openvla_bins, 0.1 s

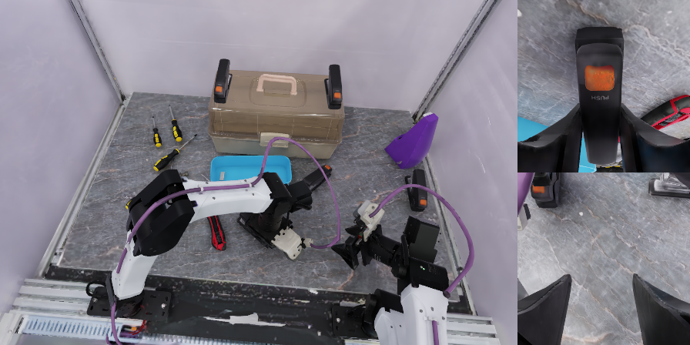R 212 167 774, -67 -26 70, 68 -61 42, 60. L -1 155 867, -4 55 84, -67 61 -43, 29. Camera 854, 1 -55 -83

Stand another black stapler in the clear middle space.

128 128 128 128 128 128 53 129 130 129 126 128 128 172
